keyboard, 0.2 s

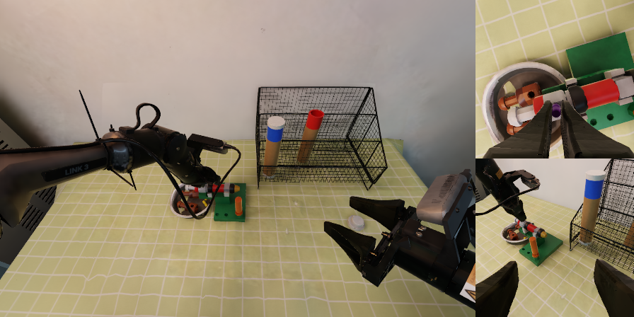R 171 310 159, -59 36 72, 79 4 62, 69. L -113 445 334, 11 95 31, 94 0 -34, 7. Camera 548, -2 73 69, 100 2 0

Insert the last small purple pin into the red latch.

L> z15
